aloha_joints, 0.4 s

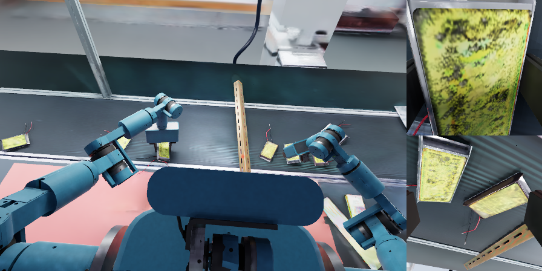R joints 142 -73 42 90 35 -92 23, 583 -326 108, 42 10 -90, -40 91 -8, 71. L joints -142 -99 142 -39 -32 87 -49, 620 249 15, -3 7 -100, 21 -98 -8, 58. Camera -63 23 953, 64 3 -77, 7 -100 2
[-2.475, -1.720, 2.471, -0.677, -0.562, 1.516, -0.863, 0.81, 2.474, -1.275, 0.729, 1.574, 0.615, -1.613, 0.398, 0.99]

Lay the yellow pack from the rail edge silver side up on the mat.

[-2.485, -1.705, 2.468, -0.738, -0.570, 1.570, -0.875, 0.65, 2.478, -1.263, 0.712, 1.599, 0.640, -1.598, 0.304, 0.99]
